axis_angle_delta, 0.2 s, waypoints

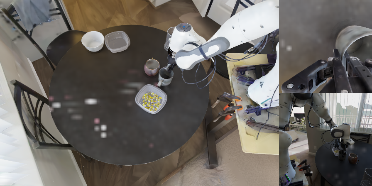R 544 -102 111, 4 2 -100, 62 78 4, 10. Camera 680 552 1053, 4 -46 -89, -100 -7 -1

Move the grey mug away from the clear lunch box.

position: -0.9 0.6 4.8; rotation: 0.69 0.48 -0.55 1.7; gripper: 0.0
